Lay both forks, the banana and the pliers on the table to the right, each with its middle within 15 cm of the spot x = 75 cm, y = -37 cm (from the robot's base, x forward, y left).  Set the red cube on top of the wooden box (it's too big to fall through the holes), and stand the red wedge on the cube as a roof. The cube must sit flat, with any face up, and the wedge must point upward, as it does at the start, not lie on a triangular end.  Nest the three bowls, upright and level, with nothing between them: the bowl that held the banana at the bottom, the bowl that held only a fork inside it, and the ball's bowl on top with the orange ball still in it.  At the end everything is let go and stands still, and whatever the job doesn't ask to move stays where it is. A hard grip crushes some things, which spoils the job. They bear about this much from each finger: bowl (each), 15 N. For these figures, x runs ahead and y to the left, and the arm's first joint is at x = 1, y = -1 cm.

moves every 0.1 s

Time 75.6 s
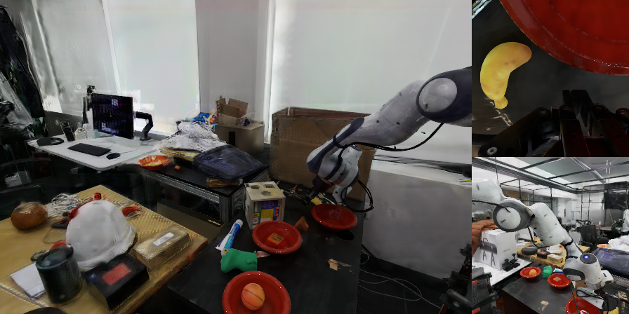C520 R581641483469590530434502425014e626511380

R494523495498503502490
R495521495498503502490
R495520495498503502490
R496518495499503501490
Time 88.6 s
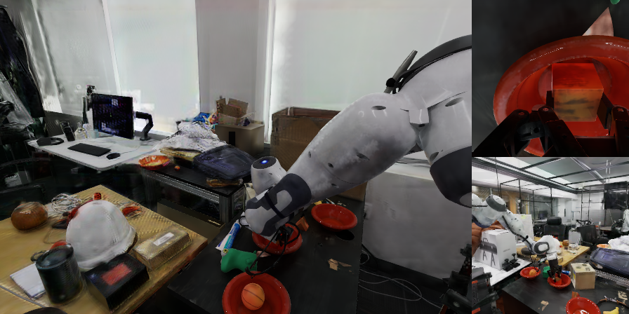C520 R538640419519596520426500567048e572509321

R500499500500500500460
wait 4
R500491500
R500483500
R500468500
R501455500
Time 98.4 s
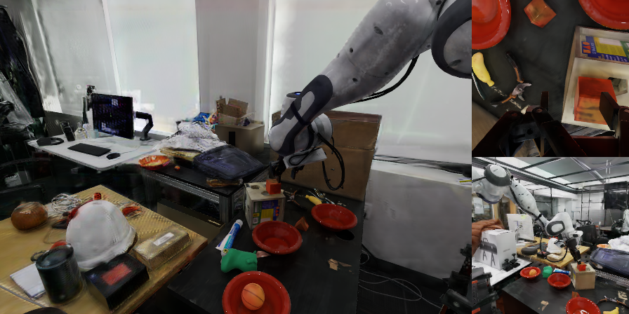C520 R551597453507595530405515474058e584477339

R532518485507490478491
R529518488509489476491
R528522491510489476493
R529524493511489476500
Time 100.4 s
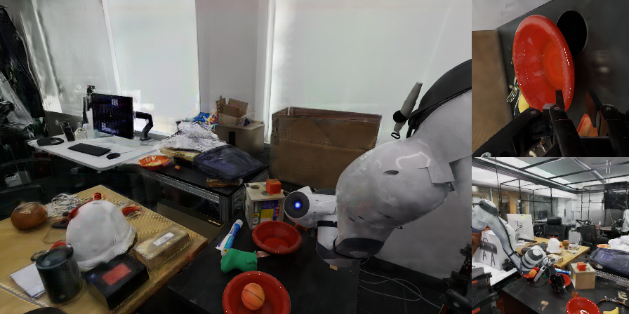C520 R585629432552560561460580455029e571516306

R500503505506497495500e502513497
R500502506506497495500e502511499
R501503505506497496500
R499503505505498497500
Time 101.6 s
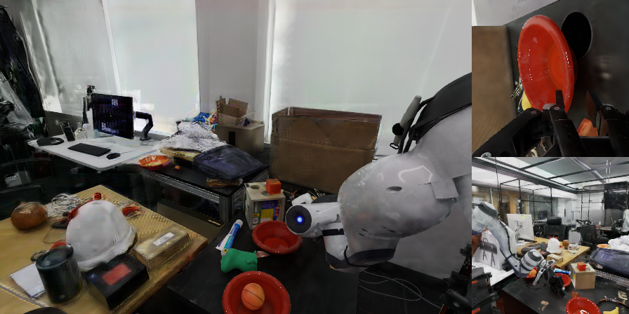C520 R585631432553554566467584458029e571519305

R499500504
R501501503
R502501502
hold
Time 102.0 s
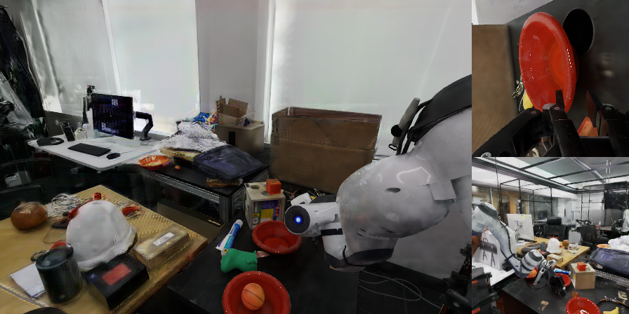C520 R585631433553553566467585459029e571520305

hold
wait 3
R503506506
R506512513
R511517520
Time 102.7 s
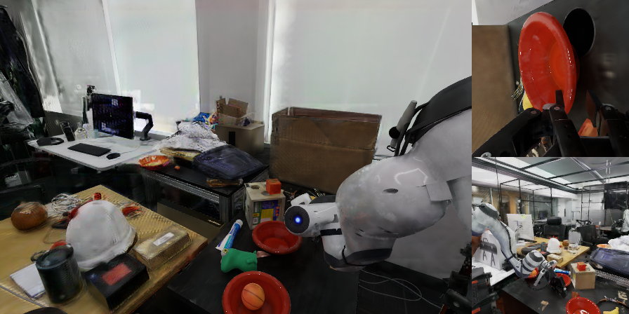C520 R586632435554553566467585459029e571521307

R514519522
R511516518e504508525
R509515516e504505523
R506513512
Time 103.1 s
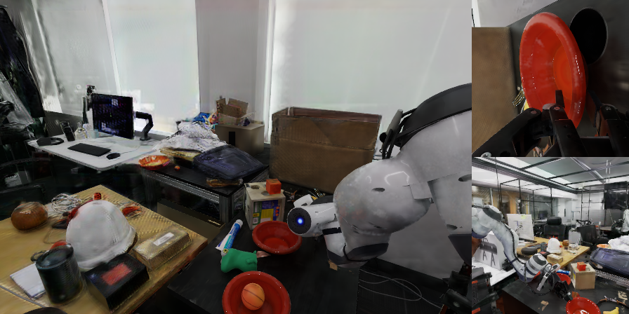C520 R591635440556551566469586460029e573524313

R504513509499499503500
R503513506499499503500
R501512503499498503500
R501512503499498503500e502497513
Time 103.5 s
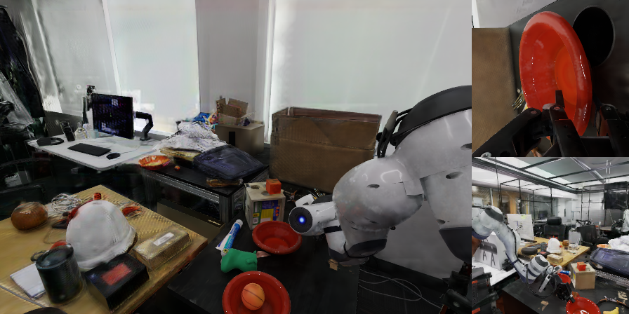C520 R593637443556551566468586460029e573525317

R502512503499498503500e502496515
R503512503498499503500
R503511502497500504500
R500509500497500504500
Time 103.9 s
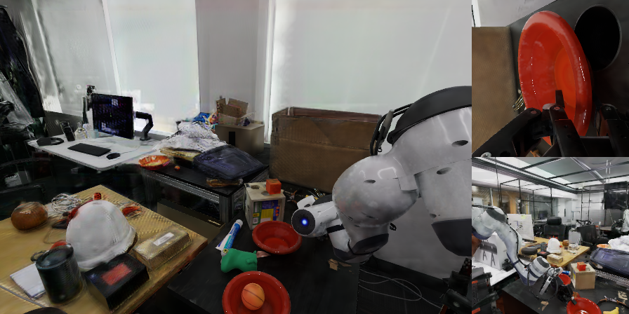C520 R595638445555550567469587461029e574525319

R498508497498499503500
R496507495498499503500
R496507495498499503500e500494505
R497507495498499503500e500494505
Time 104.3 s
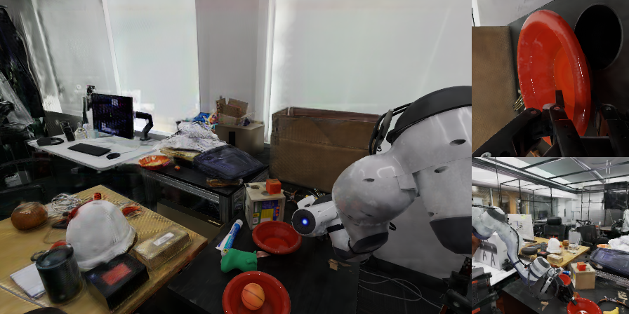C520 R595639446555550567469587461029e574525320

R497507495497499503500
R498505495497500503500
R499502496498501502500
R499500497
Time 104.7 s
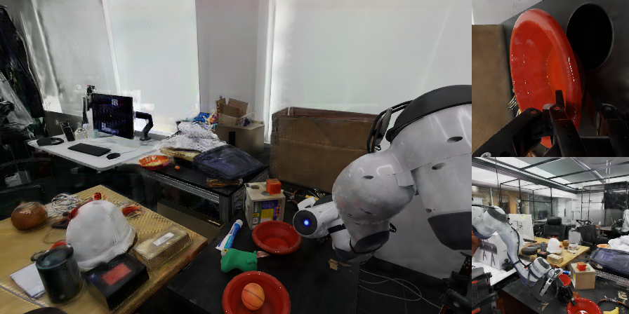C520 R595641445553552567467585459029e574525321

R500499498
R501499498
R502499498
R503499498
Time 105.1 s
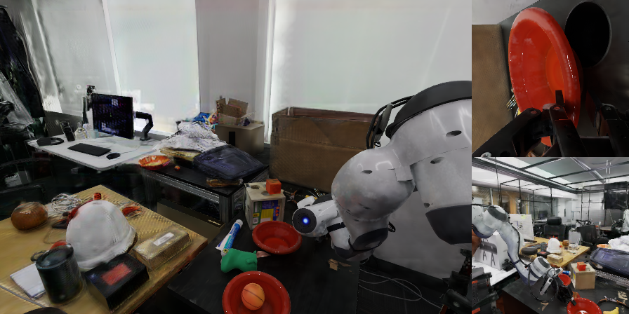C520 R594641445553553566466585459029e574524322

R503499499
R503499499
R501499499
R500499499
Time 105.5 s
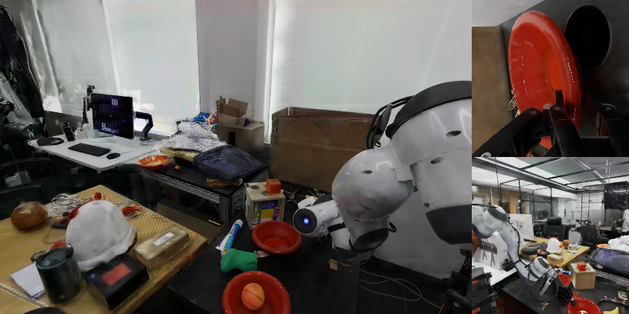C520 R595641444553553566466585459029e574524322

R500499500
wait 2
R500498500500500500487
R500498500500500500487
R500498500500500500489
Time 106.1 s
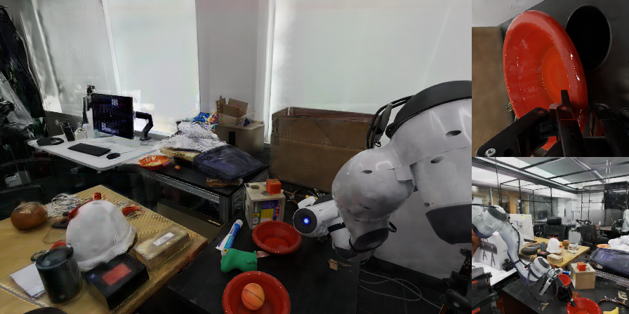C520 R595641444554553566466585459017e574524322

hold
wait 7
R500490501
R500480501
R499463501498499501500
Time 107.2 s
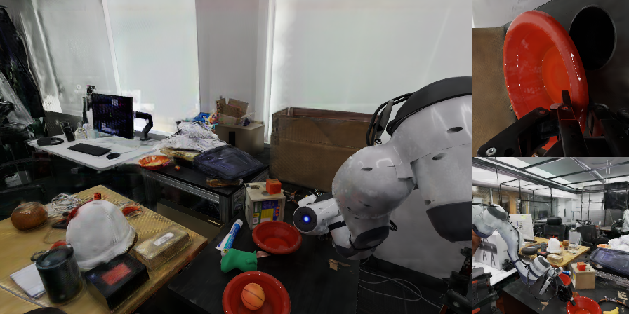C520 R595638445554553566466585460016e574521321

R499450500496499502500
R500447499495499503500
R501450497495500503500
R501467495496500502500
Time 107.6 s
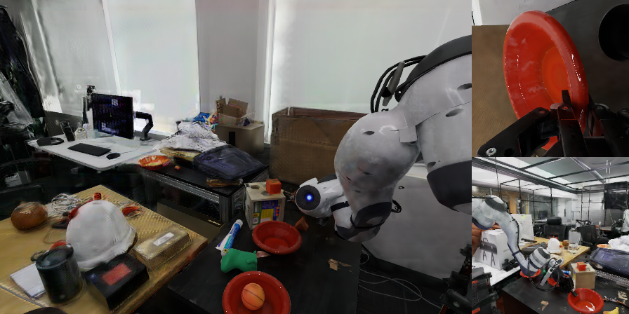C520 R595623446553555565465583458016e572510320

R500483494496499501500
R499494495e501486502
R499500497
R499502499
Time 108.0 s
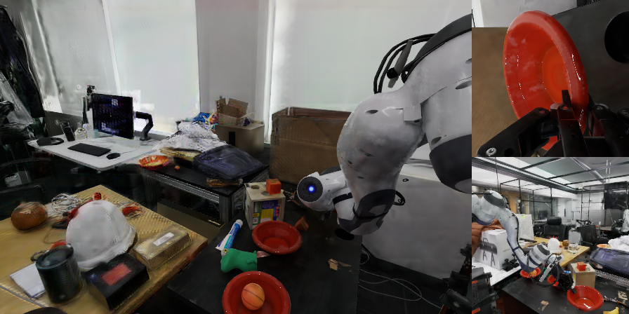C520 R595620444553556564465583456016e572505320

R498503500
R498502500
R498502501
hold
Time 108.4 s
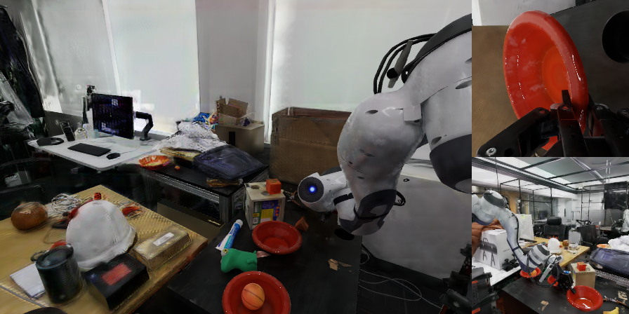C520 R595620444552557564465582455016e572504320

hold
hold
R489501492500499501500
R479501483500497501500
R469500474501495501500
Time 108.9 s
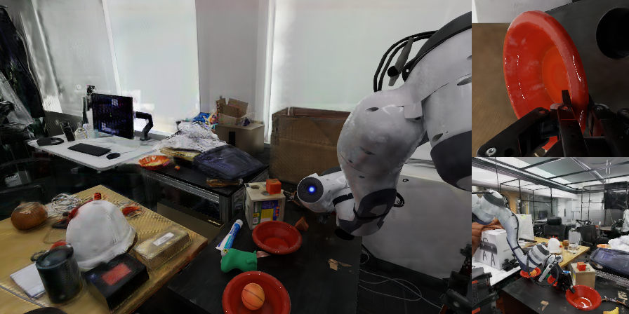C520 R592621442550558564465581454016e572504319

R464498468501494500500
R463497464502494499500
R465497463502494498500
R468496464502494498500
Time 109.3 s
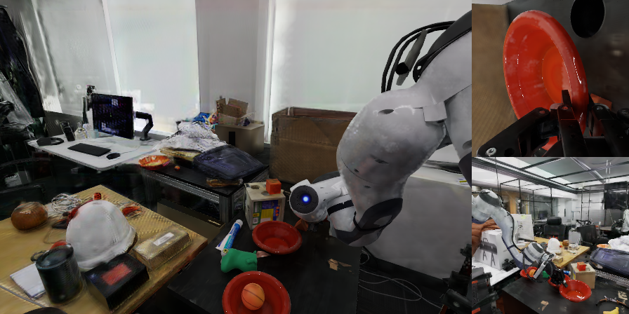C520 R578622432544559568467580451016e570503311

R470495466502495497500
R482494477502497497500
R482494478502497497500
R479494477502496498500
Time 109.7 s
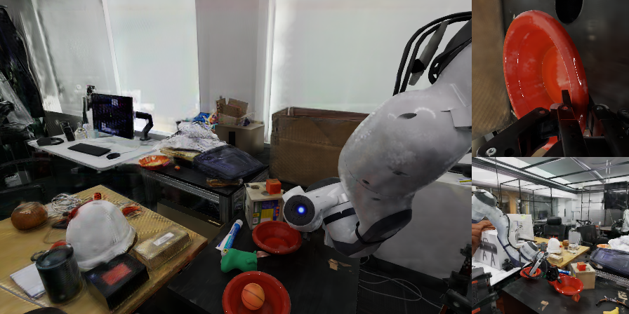C520 R570622425540559570470581449016e570502304

R474495473502495498500
R481494478502497498500
R478494477502496497500
R476494477503495497500
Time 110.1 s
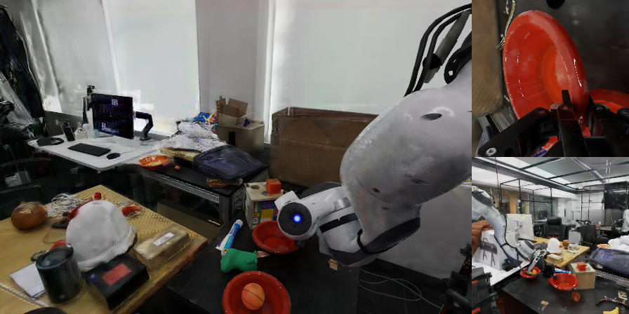C520 R561622417535560572473580447016e570501297

R471495475503494497500
R478495481503496497500
R474496483503497497500
R469496486503498498500
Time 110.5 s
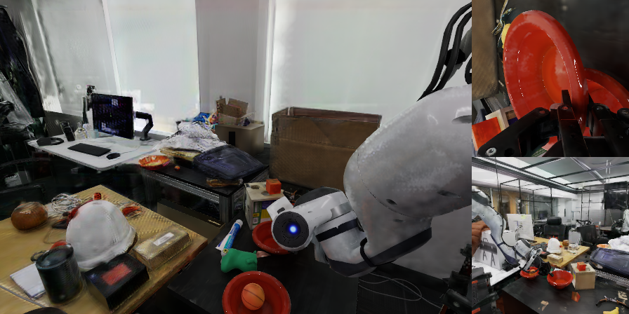C520 R552622410530560574477580445016e571500292

R461497486503498498500
R457500491501497498500
R458503496500496498500
R464505501499496498500
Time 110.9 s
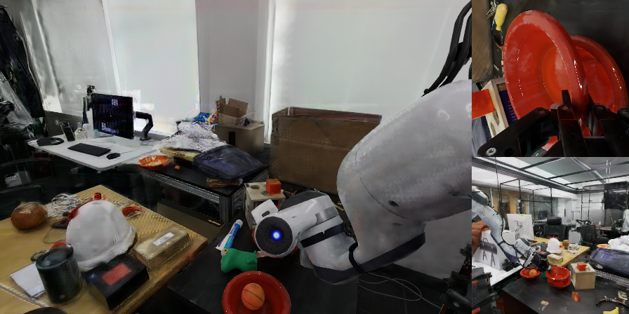C520 R540622407526560575477580444016e571500292

R471507505499496498500
R482513506496498498500
R491517506494499498500
R496519504493499498500
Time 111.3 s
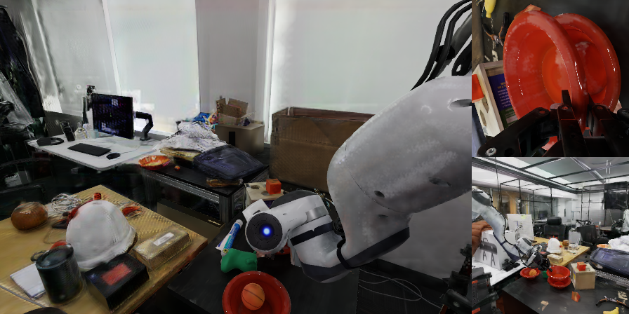C520 R534624407524564573477577440016e570500296

R498516502494499499500
R497514500496499499500
R498513499497499499500
R498514498
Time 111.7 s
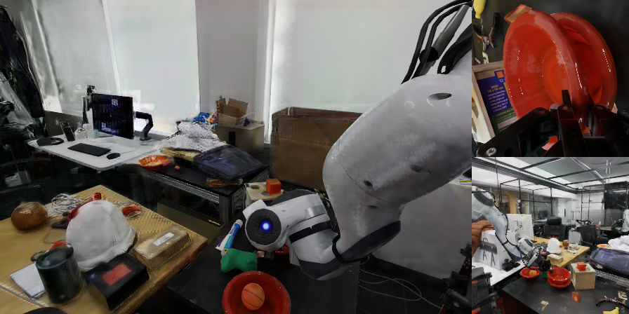C520 R534627408524567571476574438016e570500300

R498516498
R498514499
R499512501
R499510502500499497500
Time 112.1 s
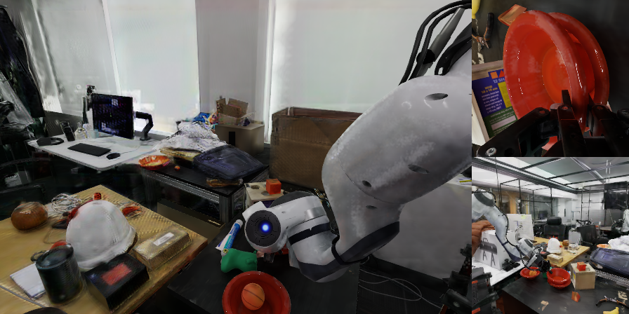C520 R534628407524568570476573437016e570501301

R500510503501498497500
R500509502501498497500e499514497
R500509502501498497500
R500509502
R500507502
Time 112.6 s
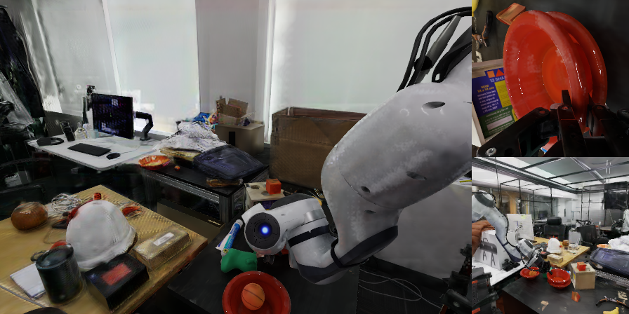C520 R534630407524568570478574436016e570502301

R500504502
hold
R500497501
R500495501
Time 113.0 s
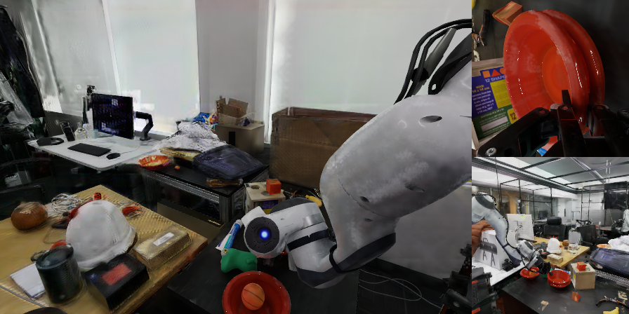C520 R533632407524567570479574436016e570505301

R501494501
R501496500
R502497499
R502499498
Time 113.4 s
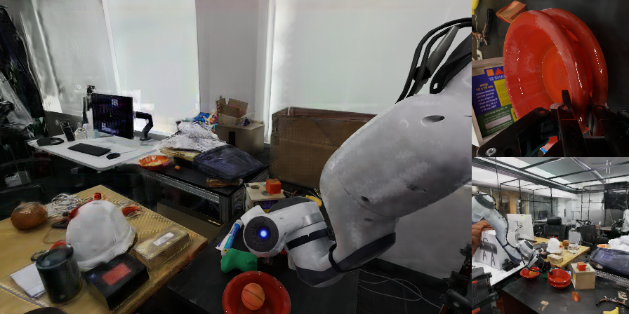C520 R533631408524567571479575437016e570504300

R502499499
R502499499
R502499499
R502499499
R502497498499501500513
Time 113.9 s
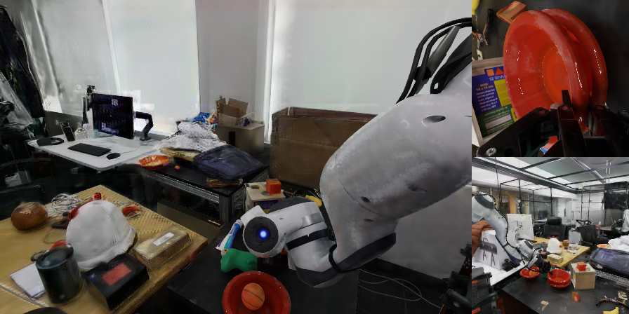C520 R533631408524566571479575437017e570504300

R501495497499501500513
R499494492499501500511
R497494486
R496493481
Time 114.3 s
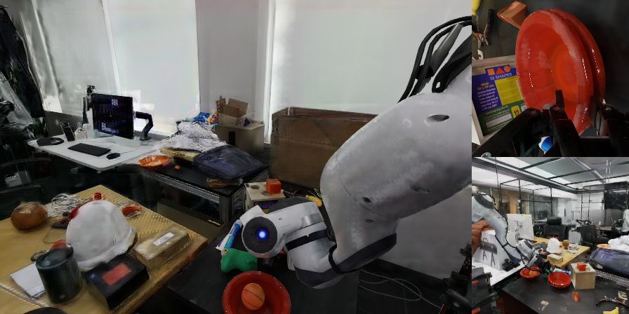C520 R532630407524566571479575437030e570504299

R496492478
R496484476
R496476475
R493471469
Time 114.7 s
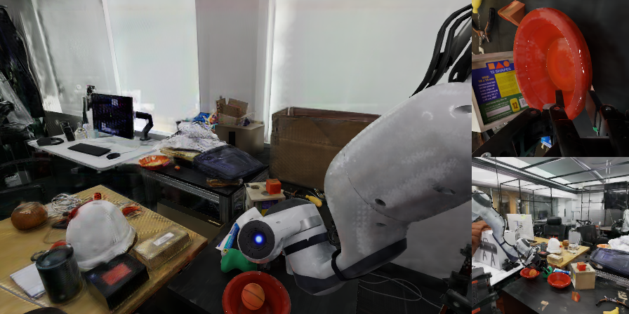C520 R530627401524566571480575437030e570501294

R491469462500502501500
R491471459
R490480455501503500500
R489489453502503500500
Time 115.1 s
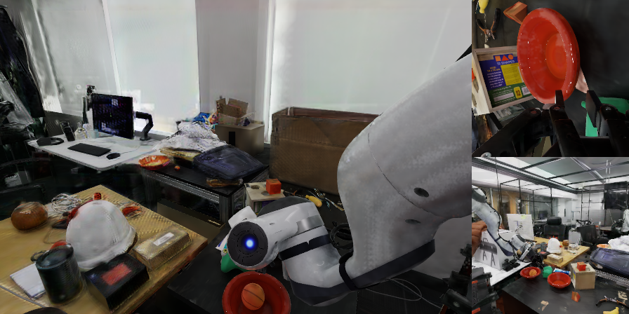C520 R526620391525565572480576438030e572495288

R488496452502504500500
R491501464501503501500
R488504465501503501500
R484504465502503501500
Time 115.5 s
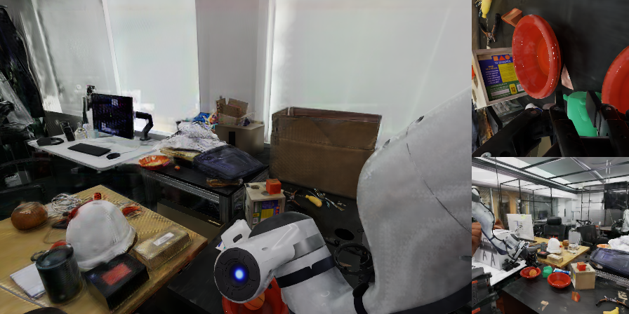C520 R523619377527562573481578441030e574494280

R480505461502504501500
R482505469502503501500
R480506467503503501500
R480508466503503501500
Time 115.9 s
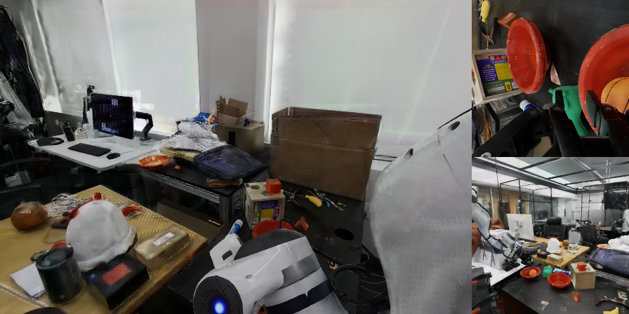C520 R519618366529561574480579442030e575495276

R478511462504503501500
R481511471503502501500
R480512470504502501500
R479513468504502501500
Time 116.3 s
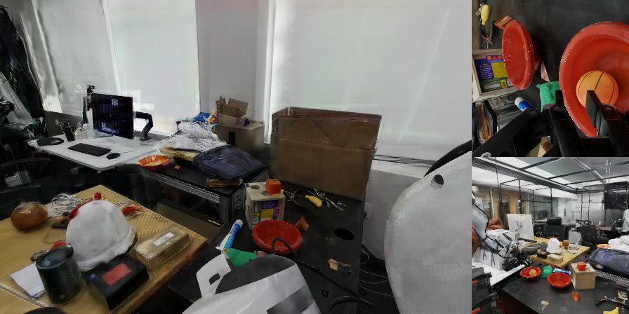C520 R516620356532559575481581444030e576498273

R476515464504502501500
R479513472504502502500
R479515472504502502500
R480517475504502502500
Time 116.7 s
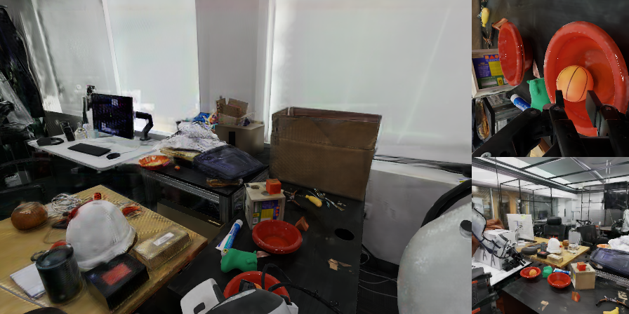C520 R511622346533556576481582447030e576503271

R480518475504502502500
R481517477504502502500
R483516482503501502500
R485516487503501502500
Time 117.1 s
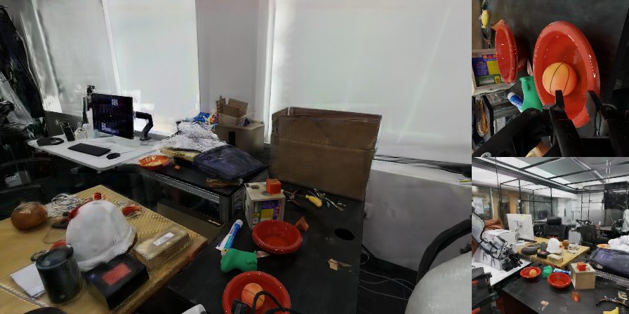C520 R508625338534554577481584449030e576510271

R487516491502501502500
R488515493502502502500e495521517
R489515495501502503500e495519519
R488514497501502503500
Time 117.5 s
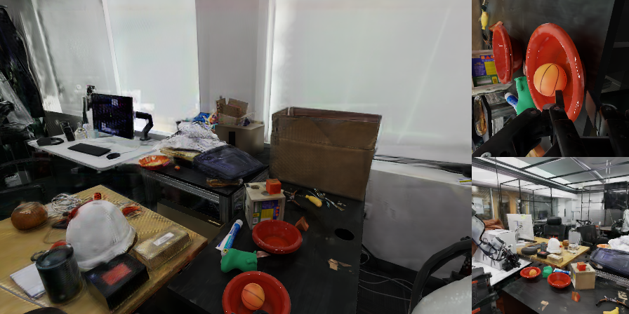C520 R508628335535553577481585450030e576514272

R488512499502501503500
R488511499502501503500
R489510500502500503500
R490508502502500503500
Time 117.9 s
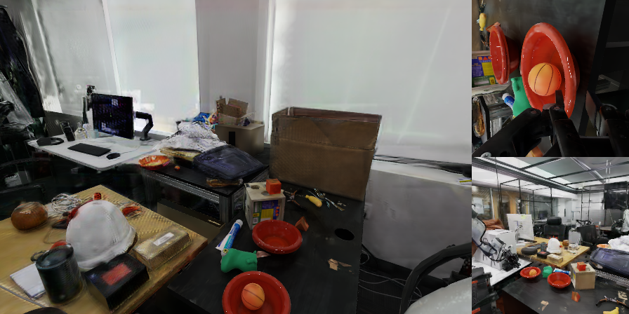C520 R507630333536553577481585451030e576517274

R491506503502500503500
R491504504501500503500
R491504504
R492504504
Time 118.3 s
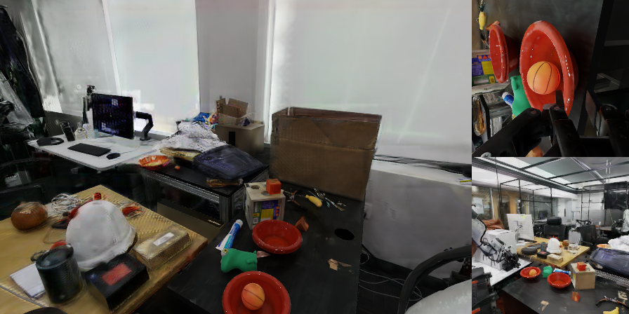C520 R506630333535553577480585451030e576518274

R493504504
R496503503
R498502501
hold
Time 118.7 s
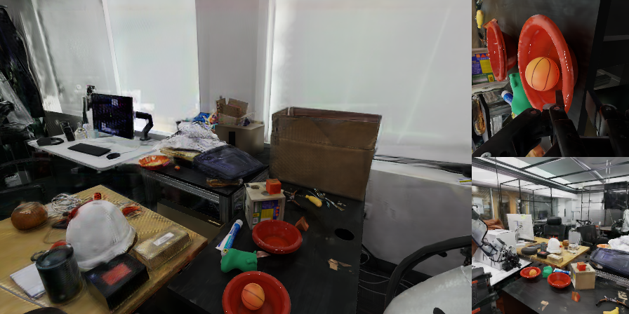C520 R504631335534553577478585451030e575519276

R500500498
R501499498
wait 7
R501505509
R502512518
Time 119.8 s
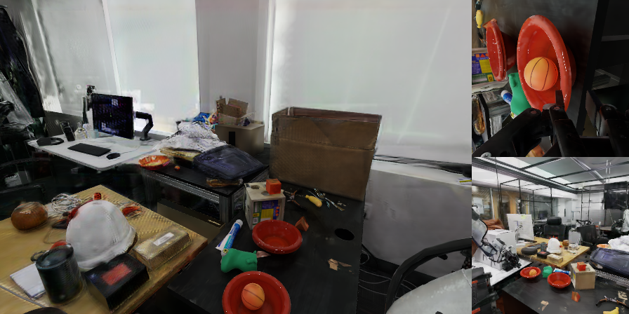C520 R505632334534553577478585451030e575519277

R504517527
R504520531
R500518526
R499516522e496505517
